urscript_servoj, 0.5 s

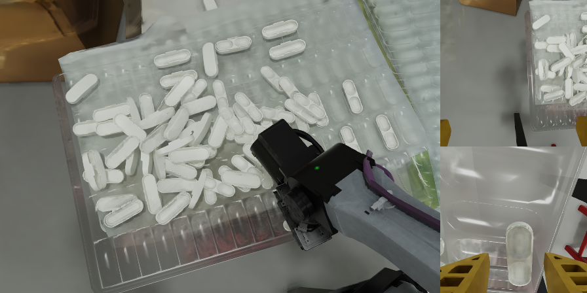R joints 20 76 34 -50 4 101, 161 -165 96, -2 -8 -100, -99 -15 3, 39. L joints 12 76 97 -84 7 12, 271 246 385, 46 -2 -89, -3 -100 1, 93. Camera 104 -12 783, 29 -8 -96, -27 -96 0
servoj([0.3427, 1.3303, 0.5874, -0.8766, 0.0732, 1.7619]) # right
rq_move(147) # right
servoj([0.2042, 1.3306, 1.6935, -1.4668, 0.1146, 0.2011]) # left
rq_move(0) # left

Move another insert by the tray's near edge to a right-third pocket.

servoj([0.3504, 1.3314, 0.5896, -0.8892, 0.0650, 1.7623]) # right
rq_move(146) # right
